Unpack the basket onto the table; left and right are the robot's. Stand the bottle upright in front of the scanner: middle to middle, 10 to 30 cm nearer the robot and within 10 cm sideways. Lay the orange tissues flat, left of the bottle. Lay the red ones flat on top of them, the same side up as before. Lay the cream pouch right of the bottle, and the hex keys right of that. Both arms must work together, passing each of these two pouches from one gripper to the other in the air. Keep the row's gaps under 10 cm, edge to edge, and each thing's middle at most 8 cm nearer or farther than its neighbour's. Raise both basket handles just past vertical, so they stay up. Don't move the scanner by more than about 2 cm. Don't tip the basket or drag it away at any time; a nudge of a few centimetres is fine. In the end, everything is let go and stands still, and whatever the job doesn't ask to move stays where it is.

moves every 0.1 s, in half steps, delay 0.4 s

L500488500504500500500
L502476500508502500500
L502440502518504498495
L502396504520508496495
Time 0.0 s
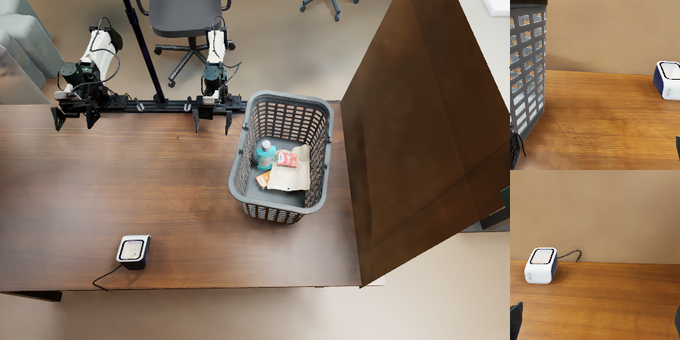C563 R343744415512497401401504488104 L466750417501506400400493499105

L500358502524512494491
L500346502526516494493
L496336500528518492489
L496334500528520492492
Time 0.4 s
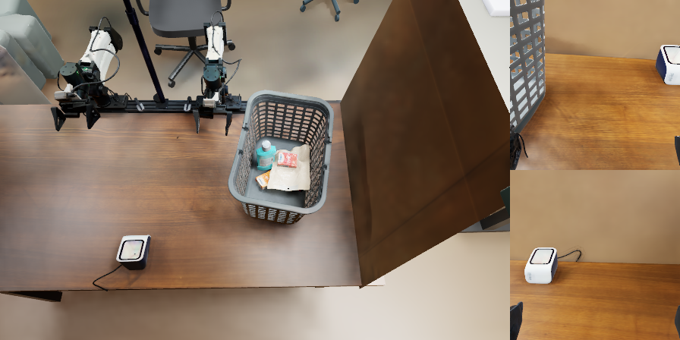C563 R343744415512497401401504488104 L467750417501519402400493498102

L496332498528522490487
L502332496526522490490
L514344494522522488485
L526360492516524486489
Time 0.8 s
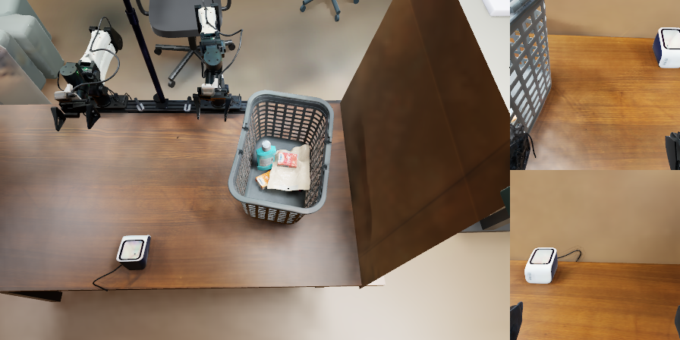C563 R343744415512497401401504488104 L468730419497544410400494501089

L548402490510524486488
L564436485504524484493
L542462488496522488500
L540486484492522490500
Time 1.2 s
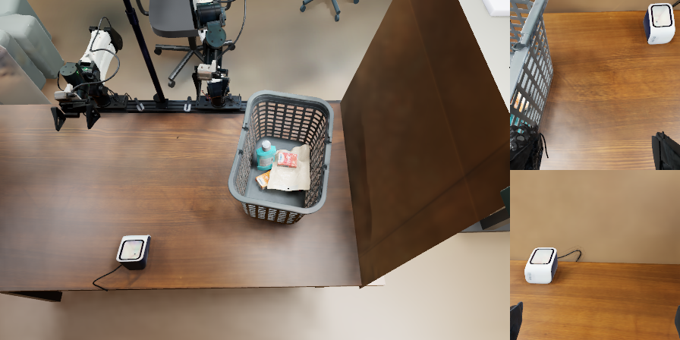C563 R343744415512497401401504488104 L470707420492566425400496507071

L544500490492520492500
L558514488496516494500
L540510486496516496500
L538514486496514498500
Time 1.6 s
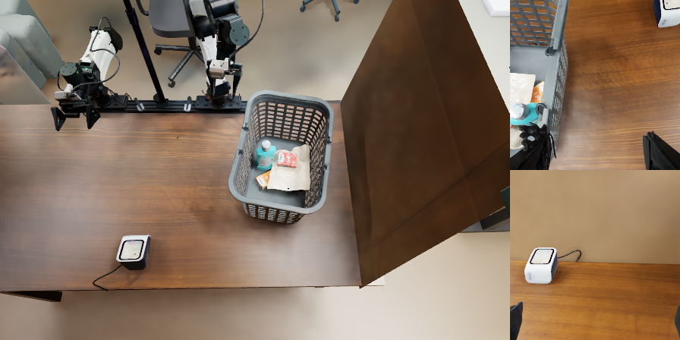C563 R343744415512497401401504488104 L481701418491574433401499512062

L544522486498512498500
L558534484502510500500
L544530486502508502500
L546534484502508500500
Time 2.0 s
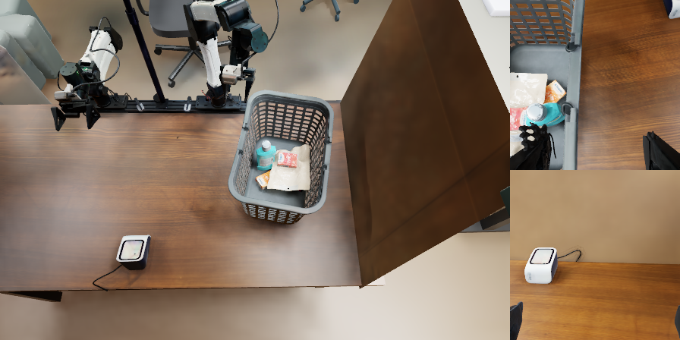C563 R343744415512497401401504488104 L490704417490575434401500515062

L550534484500508500500
L560542482502506500500
L548536484502506502500
L538530486500506500500
